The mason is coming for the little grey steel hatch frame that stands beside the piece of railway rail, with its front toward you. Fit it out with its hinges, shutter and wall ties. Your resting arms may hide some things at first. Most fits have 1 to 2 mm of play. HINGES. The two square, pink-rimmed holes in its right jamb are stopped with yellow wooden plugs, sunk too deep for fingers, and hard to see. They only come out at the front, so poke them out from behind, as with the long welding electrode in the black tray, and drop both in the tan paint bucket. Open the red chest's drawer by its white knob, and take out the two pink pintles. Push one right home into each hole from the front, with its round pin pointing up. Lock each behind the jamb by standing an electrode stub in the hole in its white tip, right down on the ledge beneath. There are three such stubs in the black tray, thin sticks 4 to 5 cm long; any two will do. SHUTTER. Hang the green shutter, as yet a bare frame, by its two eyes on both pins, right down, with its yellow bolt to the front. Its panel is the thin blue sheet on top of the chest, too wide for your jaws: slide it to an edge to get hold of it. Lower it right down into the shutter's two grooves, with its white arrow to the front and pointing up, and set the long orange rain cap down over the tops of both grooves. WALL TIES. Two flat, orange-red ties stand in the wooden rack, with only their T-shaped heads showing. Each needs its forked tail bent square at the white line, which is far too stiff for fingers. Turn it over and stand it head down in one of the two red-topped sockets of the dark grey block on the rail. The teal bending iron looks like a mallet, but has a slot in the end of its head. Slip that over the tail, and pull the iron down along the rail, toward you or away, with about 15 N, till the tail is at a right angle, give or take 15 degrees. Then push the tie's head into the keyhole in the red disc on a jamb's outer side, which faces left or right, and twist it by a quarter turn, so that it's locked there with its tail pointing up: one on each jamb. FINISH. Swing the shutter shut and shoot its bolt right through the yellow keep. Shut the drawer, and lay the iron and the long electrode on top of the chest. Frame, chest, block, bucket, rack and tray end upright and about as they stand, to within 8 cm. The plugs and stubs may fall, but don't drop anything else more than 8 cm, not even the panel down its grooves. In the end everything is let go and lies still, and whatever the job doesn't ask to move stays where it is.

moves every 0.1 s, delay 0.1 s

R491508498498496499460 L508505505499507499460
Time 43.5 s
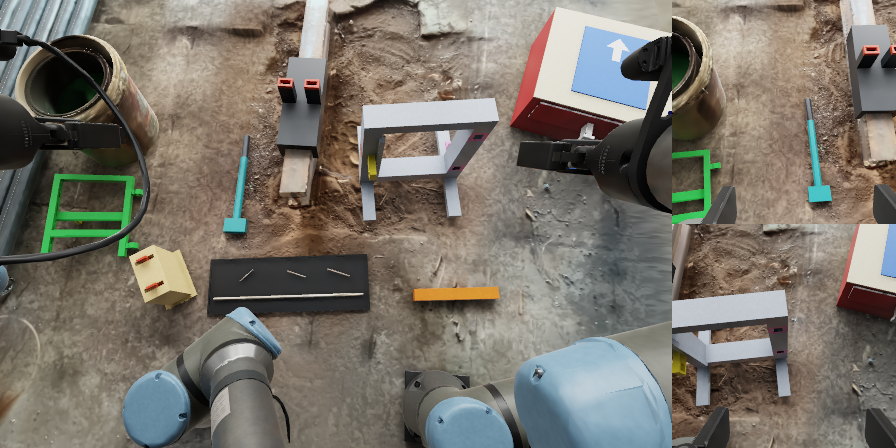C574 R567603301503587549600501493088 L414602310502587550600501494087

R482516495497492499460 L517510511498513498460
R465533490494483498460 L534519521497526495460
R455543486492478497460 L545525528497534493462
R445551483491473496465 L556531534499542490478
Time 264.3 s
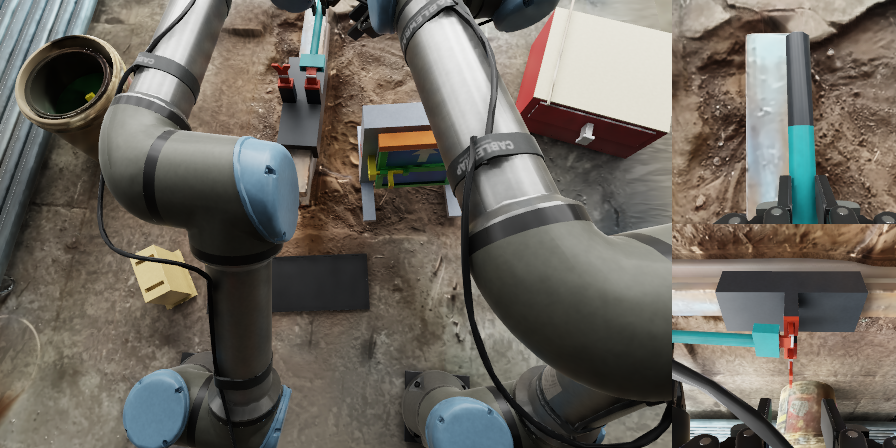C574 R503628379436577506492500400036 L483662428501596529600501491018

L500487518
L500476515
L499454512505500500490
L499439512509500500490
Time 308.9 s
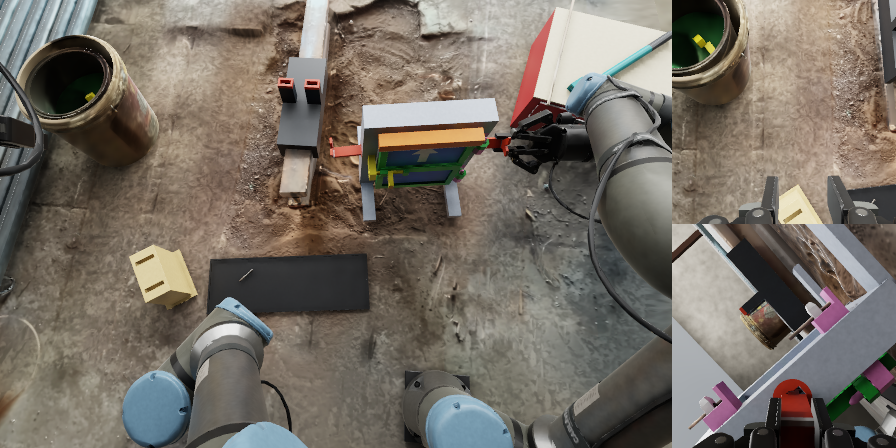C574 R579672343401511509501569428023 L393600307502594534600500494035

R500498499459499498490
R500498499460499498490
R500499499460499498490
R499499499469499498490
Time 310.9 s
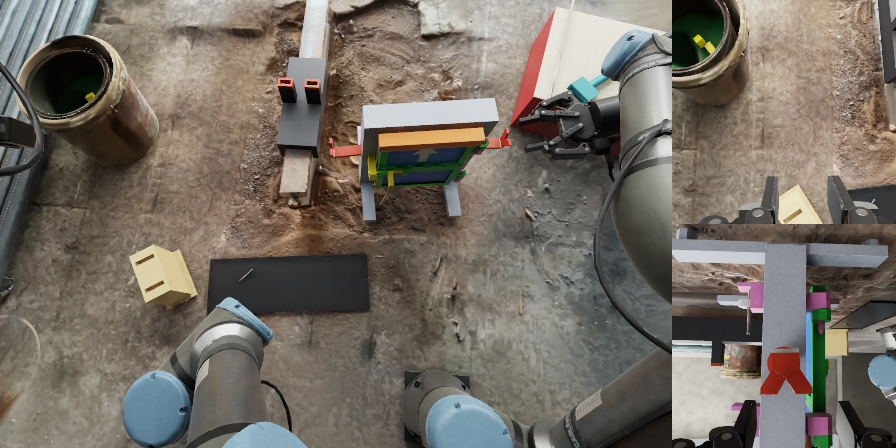C574 R589660341406532492508500400056 L393600307502594534600500494035

R518444480496504472500
R514458484498504477500
R511470489499504483500
R504488495499502493500
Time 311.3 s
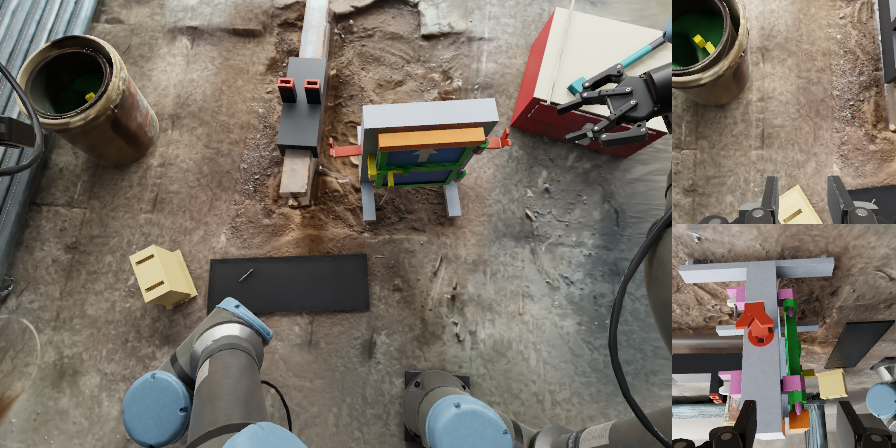C574 R595641334421560494503494400056 L393600307502594534600500494035

R502495498
hold
hold
hold
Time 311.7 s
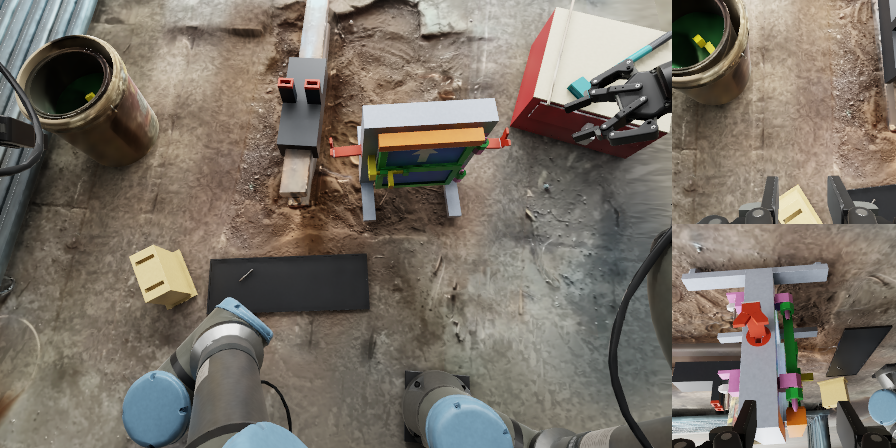C574 R596639333423564494502493400056 L393600307502594534600500494035

hold
hold
hold
hold
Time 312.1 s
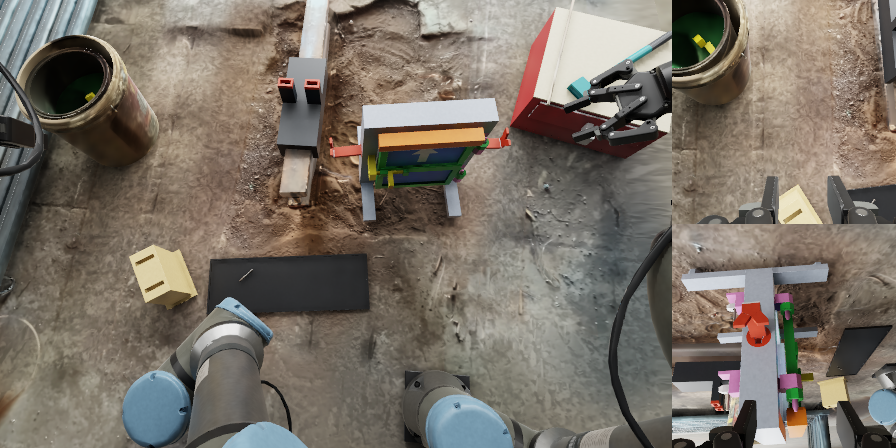C574 R596639333423564494501493400056 L393600307502594534600500494035

hold
hold
hold
hold
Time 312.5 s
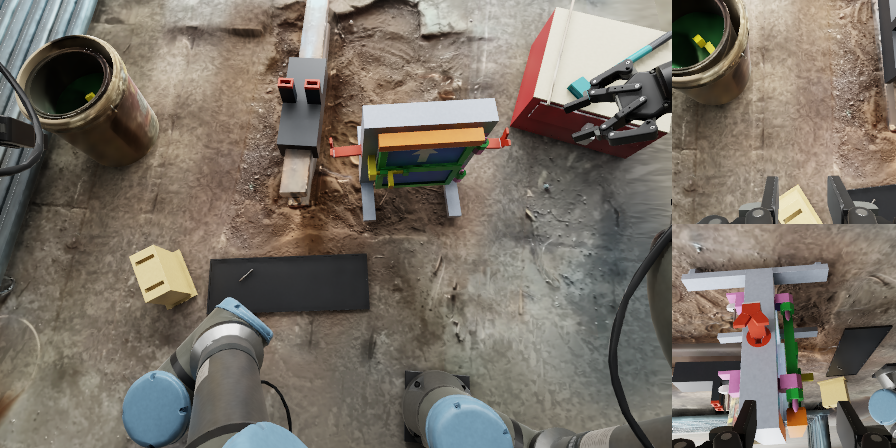C574 R596639333423564494501493400056 L393600307502594534600500494035

hold
hold
hold
hold
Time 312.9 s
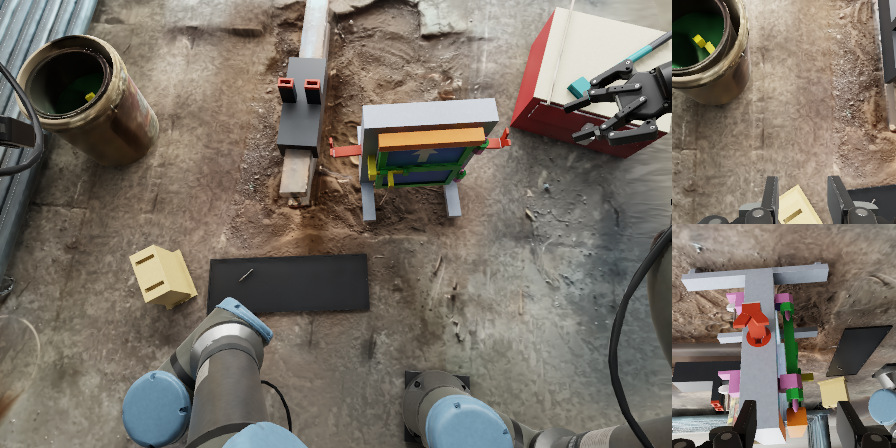C574 R596639333423564494501493400056 L393600307502594534600500494035

done
